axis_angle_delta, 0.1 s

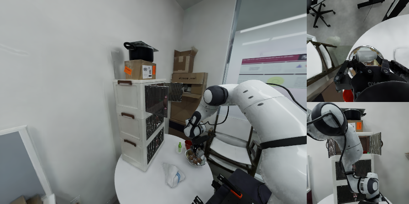R 439 -289 141, -37 -10 -92, 12 98 -15, 73. Camera 71 404 831, 84 -48 -26, -50 -87 -2

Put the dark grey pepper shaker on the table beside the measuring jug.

position: 0.1 -0.1 -0.1; rotation: 0.45 -0.87 -0.18 0.5; gripper: 3.3
